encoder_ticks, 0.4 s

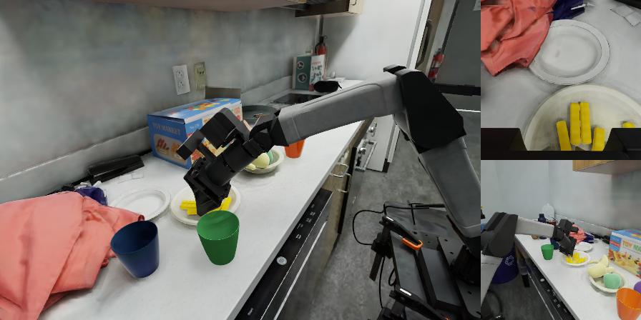R joints 9 124 103 -21 -5 -4, 563 97 18, 72 20 -67, 26 -97 -1, 30. Camera 288 473 374, 37 -81 -45, -92 -39 -5
2147,3463,3224,1810,1993,2004,30

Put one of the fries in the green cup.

2147,3463,3224,1814,1993,2002,14
